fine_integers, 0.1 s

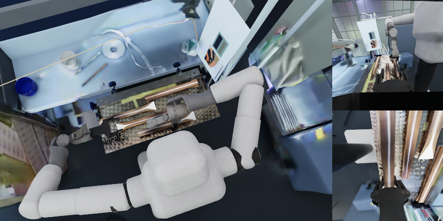R 257 -59 36, 0 4 -100, 100 1 0, 32. L 305 201 165, 1 -100 0, -100 -1 0, 49. Camera 48 52 1229, 23 -8 -97, -30 -95 1
25733,-5941,3617,-21923,-22096,-477,3188,30547,20089,16477,12128,-12063,12142,4927

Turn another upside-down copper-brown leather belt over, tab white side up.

25898,-6077,2682,-22054,-22237,-178,0,30571,20194,16479,12171,-12026,12143,4964
